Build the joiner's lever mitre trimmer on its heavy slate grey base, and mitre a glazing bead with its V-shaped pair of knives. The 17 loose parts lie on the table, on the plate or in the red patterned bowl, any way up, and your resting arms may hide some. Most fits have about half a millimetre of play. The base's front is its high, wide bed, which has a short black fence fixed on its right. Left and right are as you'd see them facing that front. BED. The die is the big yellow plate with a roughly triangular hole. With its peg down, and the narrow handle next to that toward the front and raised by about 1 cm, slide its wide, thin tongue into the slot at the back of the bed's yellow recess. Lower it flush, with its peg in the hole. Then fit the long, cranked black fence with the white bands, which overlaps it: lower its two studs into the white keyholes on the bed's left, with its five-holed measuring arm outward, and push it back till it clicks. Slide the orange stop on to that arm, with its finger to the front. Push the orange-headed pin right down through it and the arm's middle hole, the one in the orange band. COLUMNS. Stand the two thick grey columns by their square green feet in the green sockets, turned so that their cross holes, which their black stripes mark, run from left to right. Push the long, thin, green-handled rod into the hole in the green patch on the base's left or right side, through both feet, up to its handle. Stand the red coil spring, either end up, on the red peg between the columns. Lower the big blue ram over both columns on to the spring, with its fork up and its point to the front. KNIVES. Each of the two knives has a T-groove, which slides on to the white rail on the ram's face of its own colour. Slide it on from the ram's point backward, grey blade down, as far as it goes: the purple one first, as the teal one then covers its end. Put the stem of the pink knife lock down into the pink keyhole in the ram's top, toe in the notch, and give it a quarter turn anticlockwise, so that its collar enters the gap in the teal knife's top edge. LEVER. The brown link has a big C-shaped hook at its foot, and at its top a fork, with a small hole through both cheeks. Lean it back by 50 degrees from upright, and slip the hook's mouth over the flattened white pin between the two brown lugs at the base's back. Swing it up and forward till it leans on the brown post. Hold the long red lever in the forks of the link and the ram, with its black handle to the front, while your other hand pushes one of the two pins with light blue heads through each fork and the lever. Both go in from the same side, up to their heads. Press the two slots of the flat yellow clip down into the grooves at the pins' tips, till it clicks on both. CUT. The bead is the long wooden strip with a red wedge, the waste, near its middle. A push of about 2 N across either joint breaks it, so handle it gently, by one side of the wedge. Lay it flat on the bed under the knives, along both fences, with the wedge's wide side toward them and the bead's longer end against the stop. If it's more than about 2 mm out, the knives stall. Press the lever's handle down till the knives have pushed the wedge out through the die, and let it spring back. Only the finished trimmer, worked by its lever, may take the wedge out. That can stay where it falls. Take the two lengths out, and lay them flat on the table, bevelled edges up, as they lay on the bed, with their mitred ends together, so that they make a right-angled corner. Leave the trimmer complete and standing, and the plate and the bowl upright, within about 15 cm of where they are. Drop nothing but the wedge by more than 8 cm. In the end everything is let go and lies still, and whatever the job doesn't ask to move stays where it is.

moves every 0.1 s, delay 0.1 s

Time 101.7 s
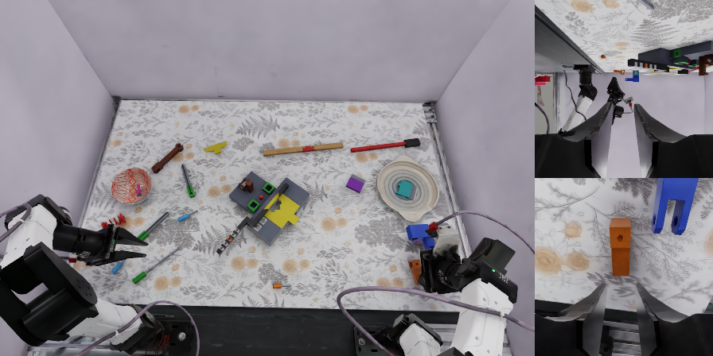C563 R602714288494591540599500513029 L423696301564577499501500600022

R498509505500500500514
R498512508500501500510
R498513510
R500512511
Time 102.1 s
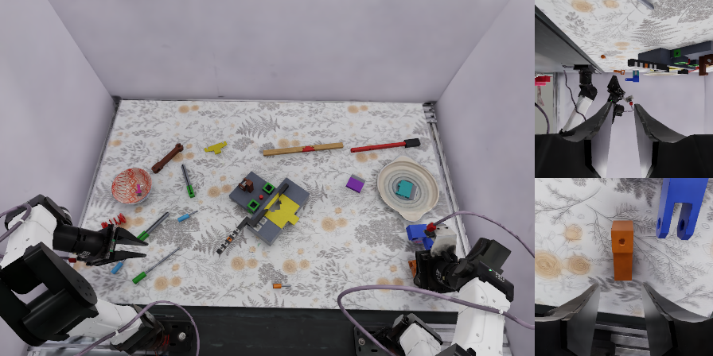C563 R602717288493592540599502512042 L423696301564577499501500600022

R502512510501501497500
R504509507501501497500
R504508506501501497500
R505507506501501497500
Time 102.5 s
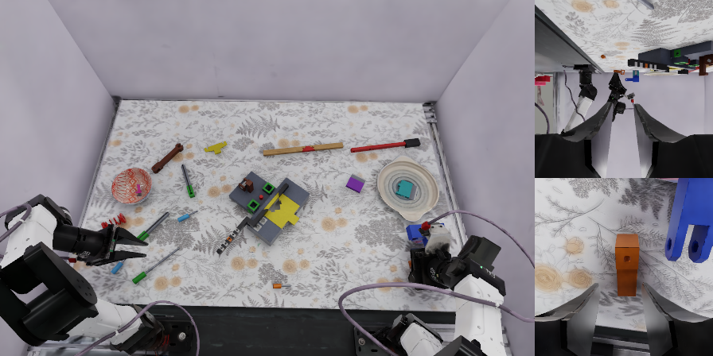C563 R601721291493591540599502513042 L423696301564577499501500600022

R504507506500501497500
R504507505
R504506505
R504505503500501497500
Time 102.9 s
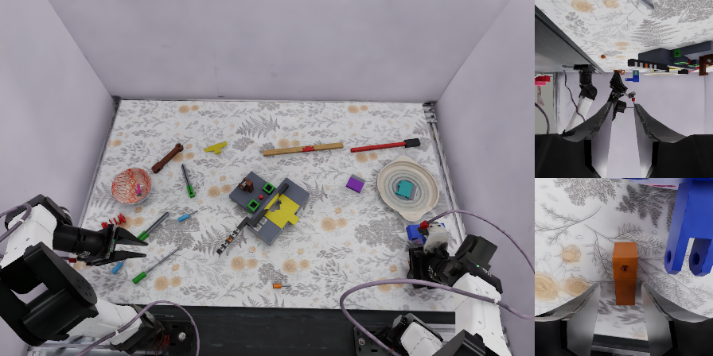C563 R601723292493591541599502512042 L423696301564577499501500600022

R504504502
R504503501
R504501501
R503501501
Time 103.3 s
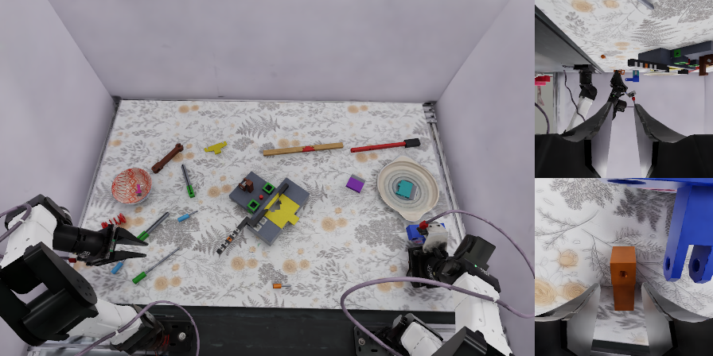C563 R601724293493591542599502512042 L423696301564577499501500600022

R503501500
R503501500
R502501499
hold
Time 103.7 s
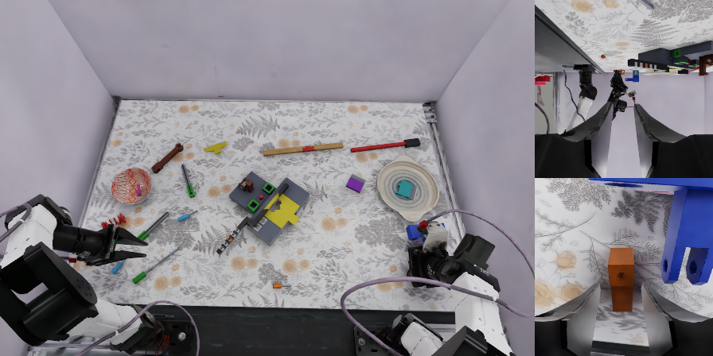C563 R601724293495591542599501512042 L423696301564577499501500600022

hold
hold
hold
hold
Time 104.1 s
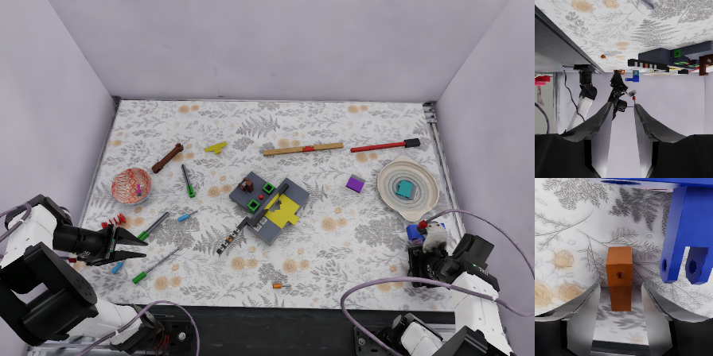C563 R602724293496591541599500511042 L423696301564577499501500600022

hold
R500499501500500500460
R500499501500500500460
R500499501500500500472
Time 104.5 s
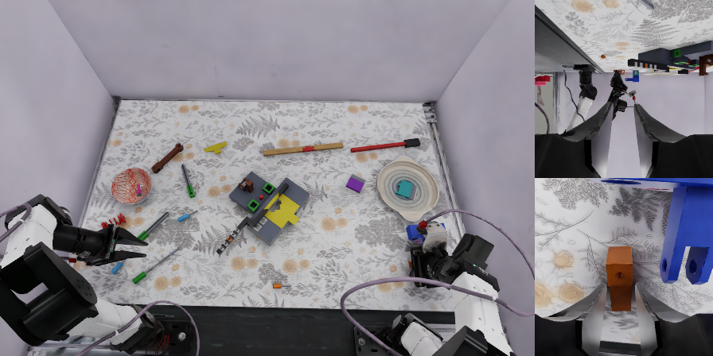C563 R602724293496591541599500511024 L423696301564577499501500600022

R500499500500500500482
R501500500500500500482
R501499500500500500482
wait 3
R500499500
R500495500
R500491500
R500483500
R500476500
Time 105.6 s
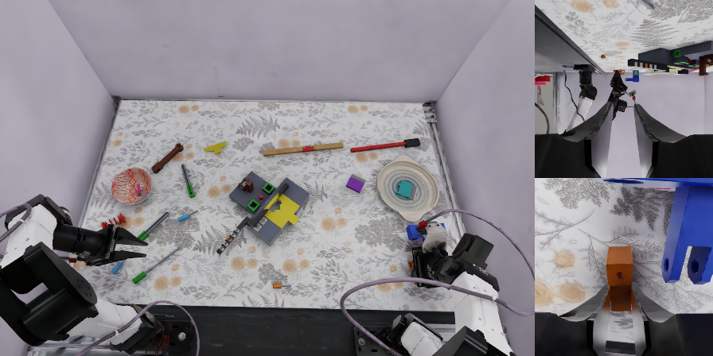C563 R601724292495592540599500511020 L423696301564577499501500600022

R500475502
R498479500499500500490
R493487498496499502490
R489492499495498503490
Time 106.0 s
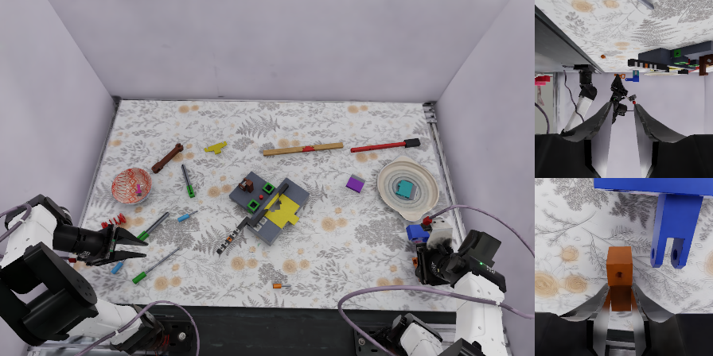C563 R602718293496591541599499511020 L423696301564577499501500600022

R486494501494496503490
R483497503493496503490
R481497504491494502490
R479496506491494502490
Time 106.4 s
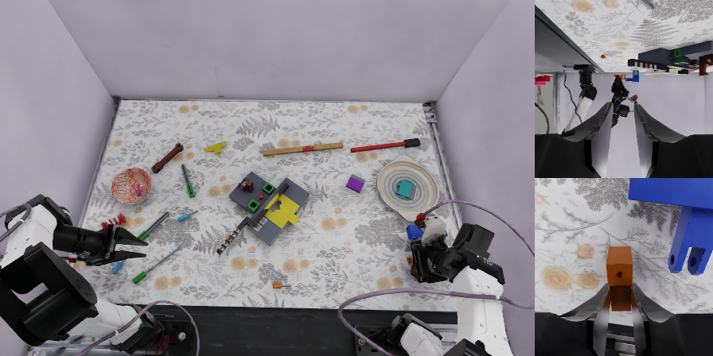C563 R598717294492593536599502517020 L423696301564577499501500600022

R477493508490492501490
R475492510489492500490
R471490511488490499490
R467489512488489499490
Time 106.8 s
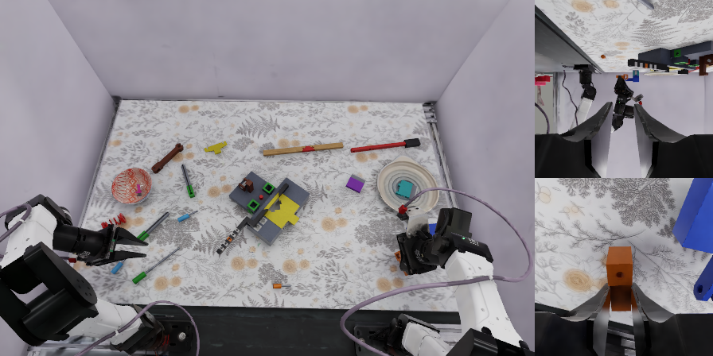C563 R590716298487596526596505528020 L423696301564577499501500600022

R464488511488488497490
R462487511488488496490
R473490505491492497490
R473490504491493496490
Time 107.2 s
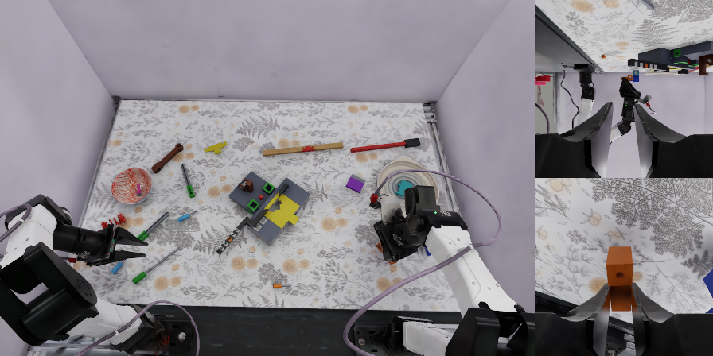C563 R578713304485598515590507544020 L423696301564577499501500600022

R471490502492492495490
R466489505492490494490
R459490505493488494490
R461490502493490493490
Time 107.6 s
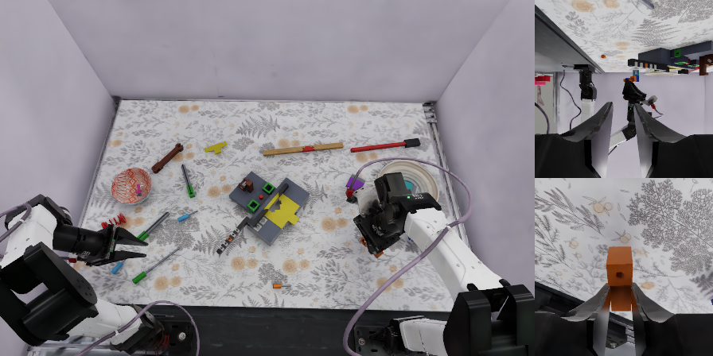C563 R567710307487599507584507554020 L423696301564577499501500600022

R461490500493490493490
R474492498494494494490
R474493497496495494490
R472493495496494493490
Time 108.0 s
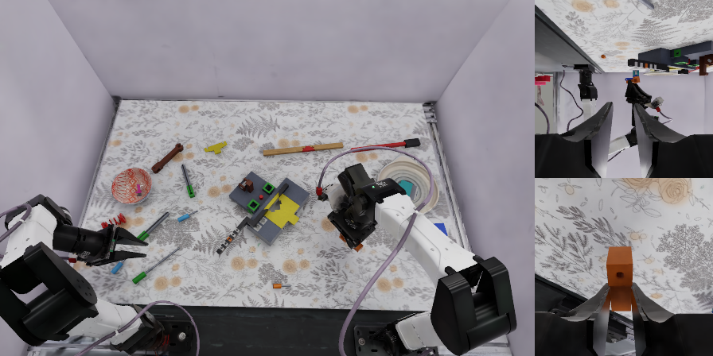C563 R555708310490599502576506565020 L423696301564577499501500600022

R463493495496492492490
R470494495497493494490
R472495493498495494490
R474495491498495493490
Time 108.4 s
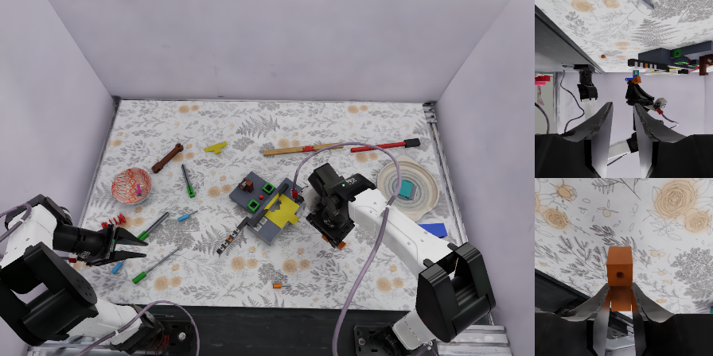C563 R543707310494600500569504572020 L423696301564577499501500600022

R465494491499493493490
R471496492499494494490
R473497489499495494490
R474496489499496494490
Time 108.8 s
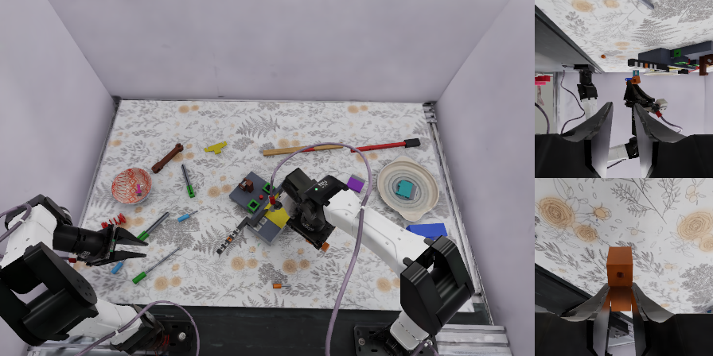C563 R531707308497600499563502578020 L423696301564577499501500600022

R467496488500495494490
R473497489500495495490
R474498486501496495490
R475498485501496494490
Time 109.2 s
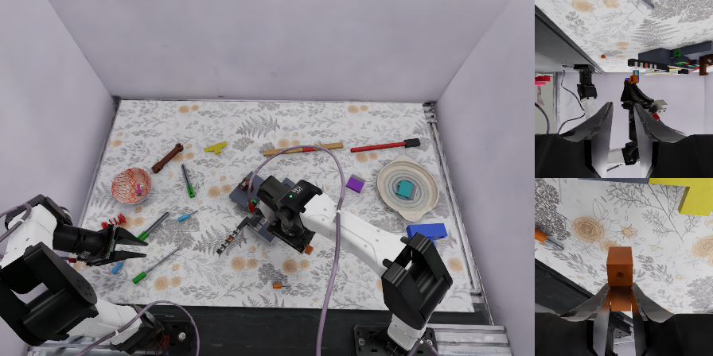C563 R521707306500600500557501582020 L423696301564577499501500600022

R473498486502496495490
R467500483502495495490
R467501481502496496490
R466501481503497496490
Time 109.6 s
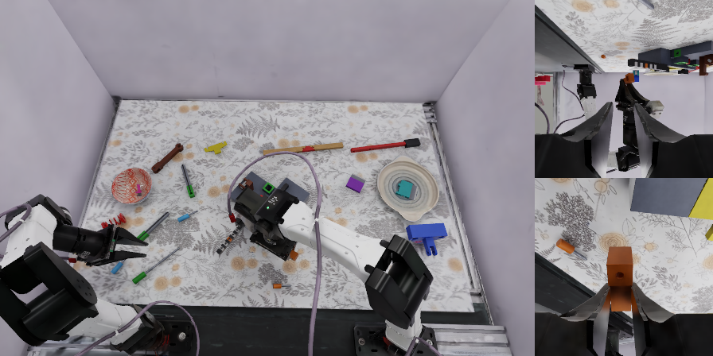C563 R510707302501600501552498586020 L423696301564577499501500600022

R466501481503498497490
R466502480504498498490
R466503480504499498490
R479502486503500498490
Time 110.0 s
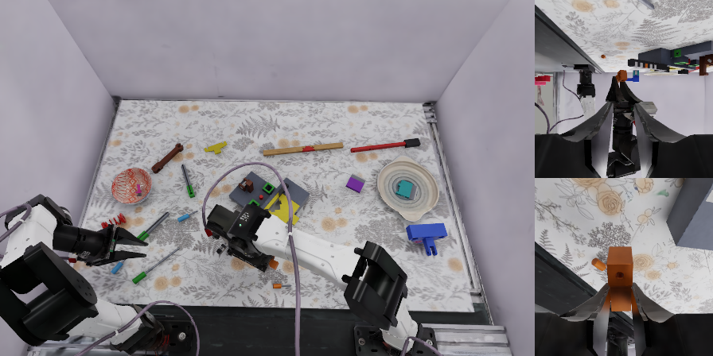C563 R497708296501600504547496588020 L423696301564577499501500600022

R477503487503501499490
R475503487504502500490
R470503488505502502490
R464505486505503504490
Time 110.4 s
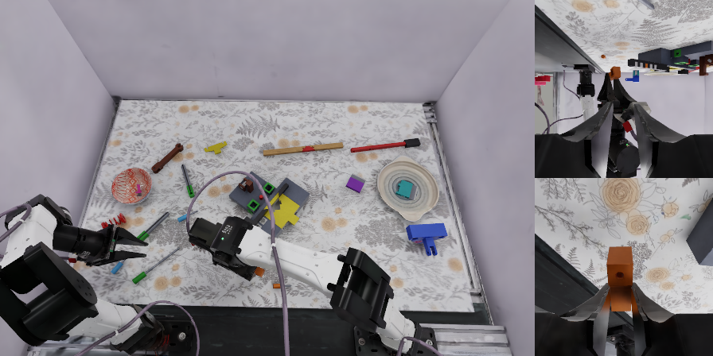C563 R488710292499600506546495589020 L423696301564577499501500600022

R462507487504505506490
R469505494504506505490
R468505501505508507490
R468504505505509509490
